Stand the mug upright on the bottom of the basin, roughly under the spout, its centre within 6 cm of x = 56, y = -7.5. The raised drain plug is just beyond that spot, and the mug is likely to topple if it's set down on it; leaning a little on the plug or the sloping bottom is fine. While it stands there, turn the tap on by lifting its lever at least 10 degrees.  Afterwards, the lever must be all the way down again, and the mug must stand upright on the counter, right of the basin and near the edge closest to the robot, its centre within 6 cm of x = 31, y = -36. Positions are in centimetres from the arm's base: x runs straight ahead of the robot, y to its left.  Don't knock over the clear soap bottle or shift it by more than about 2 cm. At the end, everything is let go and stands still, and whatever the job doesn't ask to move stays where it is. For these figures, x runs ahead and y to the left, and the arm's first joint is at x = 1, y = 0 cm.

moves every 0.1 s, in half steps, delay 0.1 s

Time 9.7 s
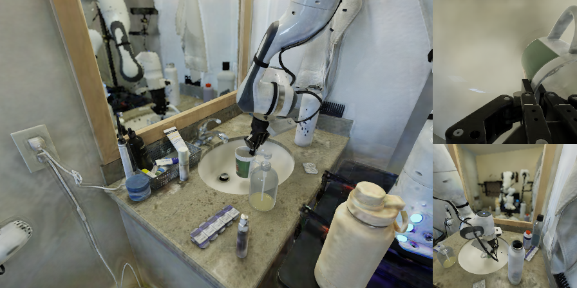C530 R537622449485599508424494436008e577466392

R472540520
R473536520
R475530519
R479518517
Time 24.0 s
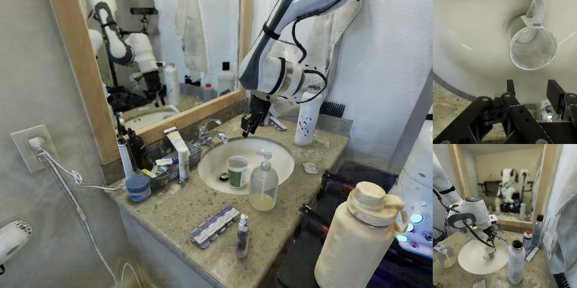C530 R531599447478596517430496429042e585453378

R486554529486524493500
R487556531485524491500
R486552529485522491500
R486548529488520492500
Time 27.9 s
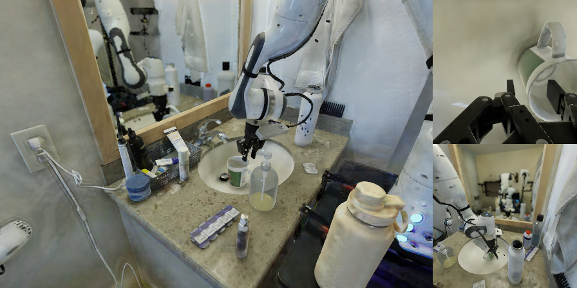C530 R533628448492600502416494446042e568471389

R487540516504502505500
R487530516505502507500
R487520516505500507500
R489512515504500505500
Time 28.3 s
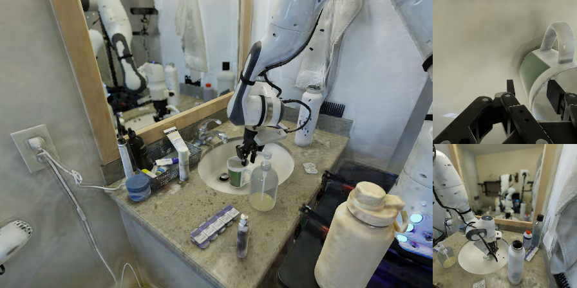C530 R533633448492600502415494447042e567475392

R491508515504500505460
R490506513504500505460
R492506512502500506461
R494506511502500506471
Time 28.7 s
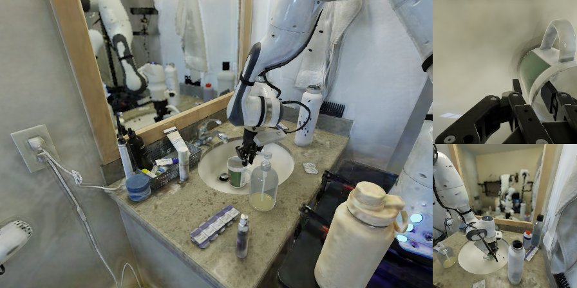C530 R532634448492600502415494447029e566476392

R496506510503500503480
R497506508503498503489
R499506503503498501495
R499506503500500500495
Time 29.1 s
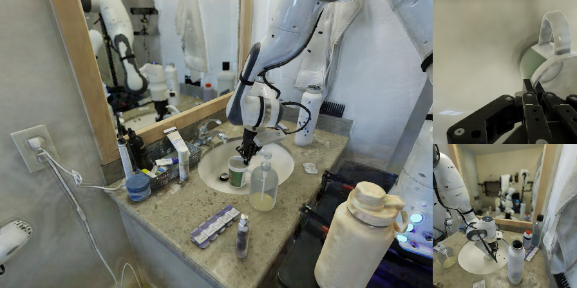C530 R532634450490599503416493447005e567476394

R501506502500500500495
R501506502
R502506499
R502506499
R502504499
R516480487
R532454472497500499495
R548420463
R559384454498502501495
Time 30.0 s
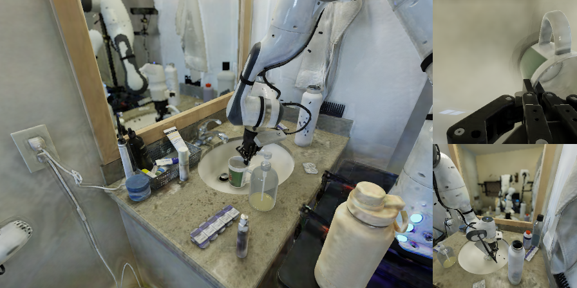C530 R533634449490599504416493447005e568475393

R560346458502504504495
R542362461
R540352455498504505495
R544348449493508505495
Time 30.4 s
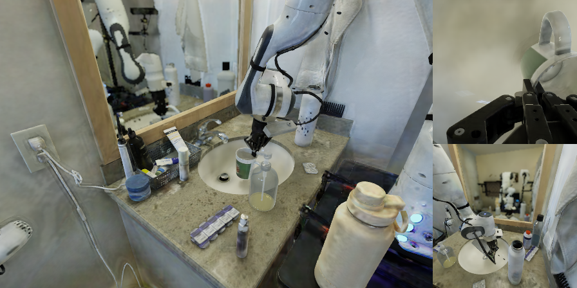C530 R540621448489599507415494448005e575465387

R551338446492514506495
R539368447492512506495
R548372437490514506495
R561376432490518506495
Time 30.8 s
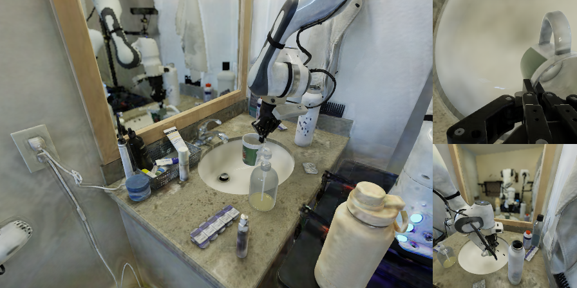C530 R546604448489599507413494451005e585453377

R576392438491520504495
R586404441491522504495
R581422445491520504495
R581440449493520503495
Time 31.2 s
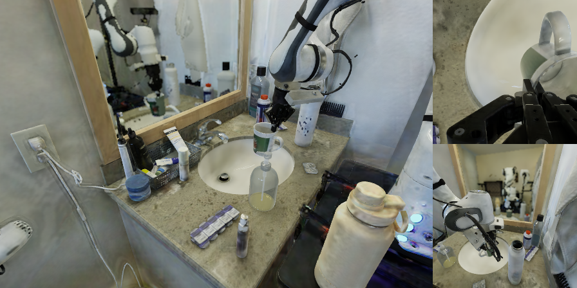C530 R557592446491599508409495458005e599446370

R578452457493518505495
R573460461495518504495
R552466463495514504495
R541470464495512504495
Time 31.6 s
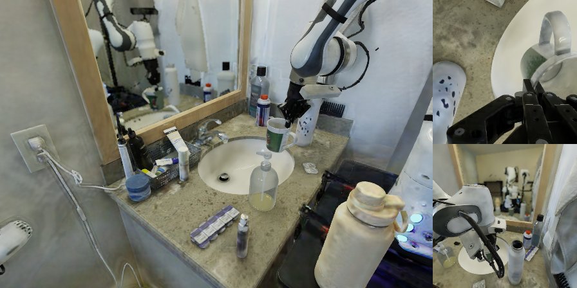C530 R569588444492599508406495465005e610443366

R533472465493510505495
R532474467493510505495
R530474468495510504495
R526476470495508504495
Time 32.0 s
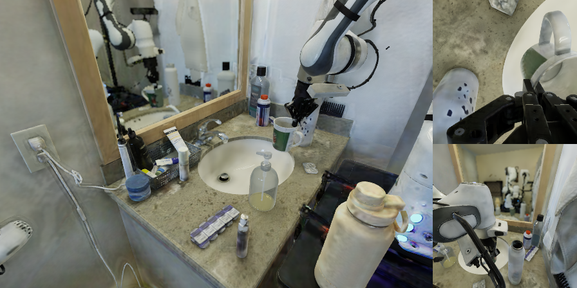C530 R574587443492599508405495468005e615442364

R518476469495506504495
R514478471495506504495
R514478471495506504495
R518478471495508504495
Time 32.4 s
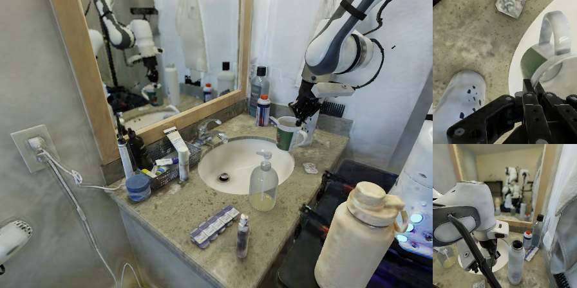C530 R577586443492599508405495470005e617442362

R520478470494508502495
R514478471495506504495
R507478471495506504495
R501480471495504504495
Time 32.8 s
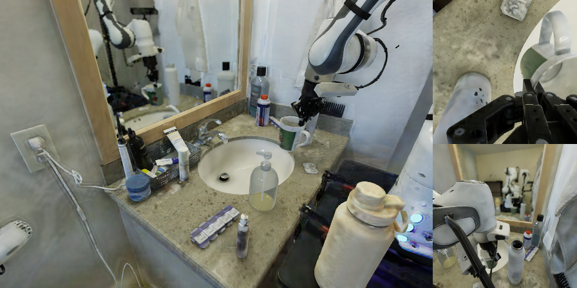C530 R580586443493599508404495472005e618442362

R501480471495504504495
R502482473495504504495
R502482473495504504495
R498480479
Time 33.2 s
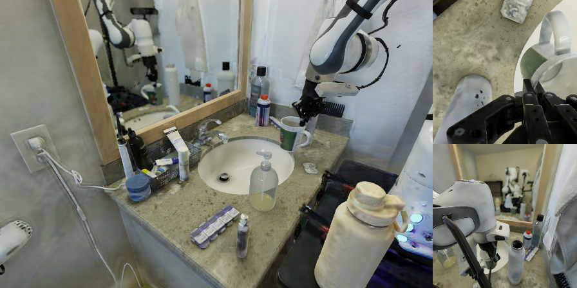C530 R580586442493599507404495473005e619441361

R492480486
R491482493
R491488499
R494496502
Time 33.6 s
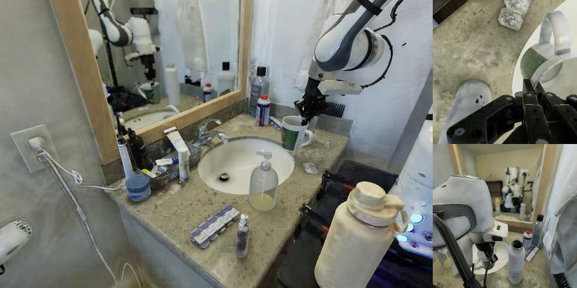C530 R580584439491599506404493474005e623441358

R495500504
R497504503
R500504504
R500504504
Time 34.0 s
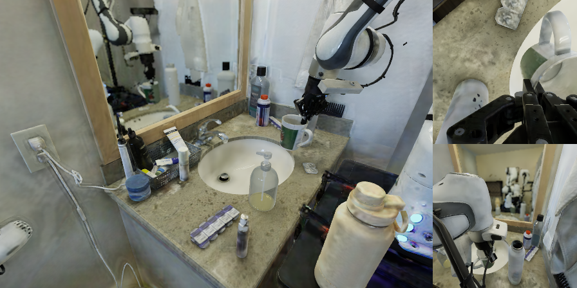C530 R580583439490599506404492474005e624441357

R502504506
R502504506
R502504506
R500504506
R500502506
R499500507
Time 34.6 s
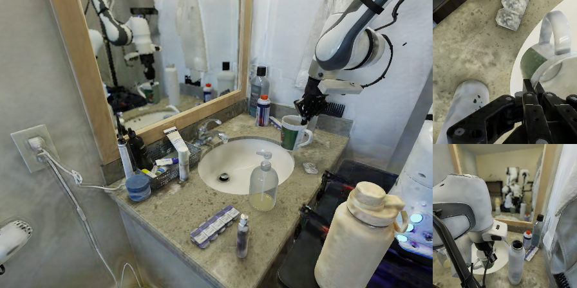C530 R580583439490599506404492474005e624441357

R498500505
hold
hold
hold
